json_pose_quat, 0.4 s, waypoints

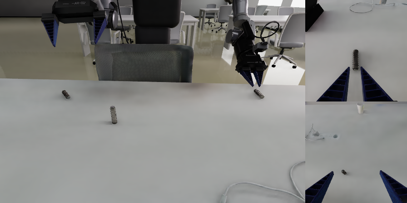R 436 -218 237, 79 13 -60, 13 -99 -4, 103. L 252 407 31, 89 -2 -45, -2 -100 1, 26. Camera 902 -6 330, -86 -1 -51, -2 100 0
{"right": {"position": [0.436, -0.218, 0.237], "rotation": [0.048, -0.894, -0.050, -0.444], "gripper": 0.103}, "left": {"position": [0.252, 0.407, 0.031], "rotation": [0.010, 0.852, -0.008, 0.524], "gripper": 0.026}}

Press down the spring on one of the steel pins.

{"left": {"position": [0.259, 0.408, 0.011], "rotation": [0.012, 0.851, -0.016, 0.524]}}
